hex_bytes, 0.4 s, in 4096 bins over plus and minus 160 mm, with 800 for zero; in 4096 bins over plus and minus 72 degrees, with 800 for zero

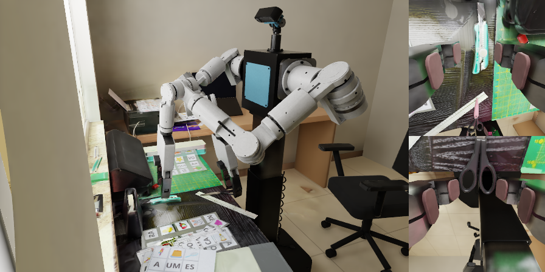R 137 704 1185, 22 97 8, -31 -1 95, 63. L -176 634 1079, -11 98 19, -26 -21 94, 72. Camera 711, 0 34 94, 100 0 0

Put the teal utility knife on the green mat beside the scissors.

80080080080080080062D80080080080080080048D
